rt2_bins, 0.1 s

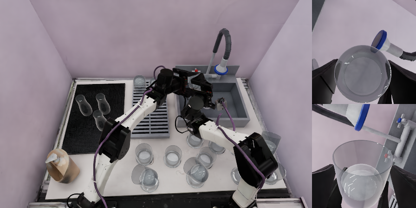R 483 -183 282, 77 -63 6, -18 -31 -93, 85. L 517 -152 265, 56 -80 -22, 47 8 88, 70. Camera -85 46 934, 57 -1 -82, 0 -100 1

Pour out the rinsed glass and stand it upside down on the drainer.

0 120 132 128 125 131 131 0 128 127 126 129 129 128 169
